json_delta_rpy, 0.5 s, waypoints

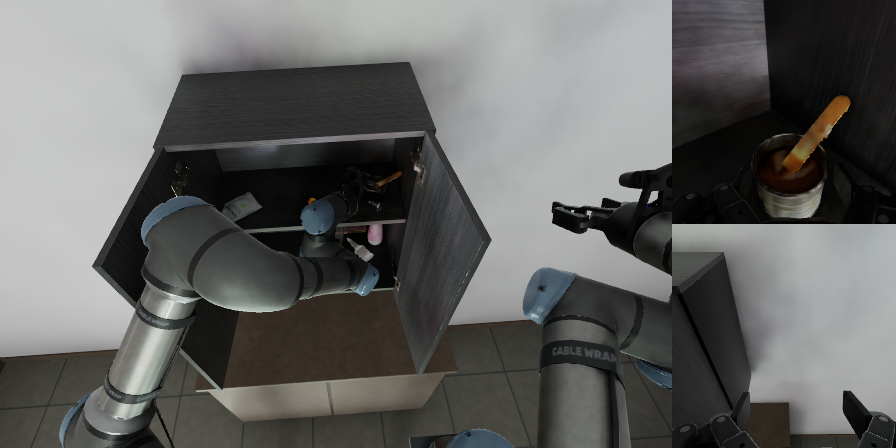R 365 -506 662, 84 -1 -54, -1 -100 1, 88. L 722 -201 374, 70 -58 -42, -64 -77 -1, 81. Camera -44 -53 1156, 63 -2 -78, -6 -100 -3

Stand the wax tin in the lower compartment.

{"left": {"position": {"x": 4.2, "y": -2.7, "z": 0.0}, "rotation": {"roll": 0.1, "pitch": 0.2, "yaw": 0.0}, "grip": 0.50}}
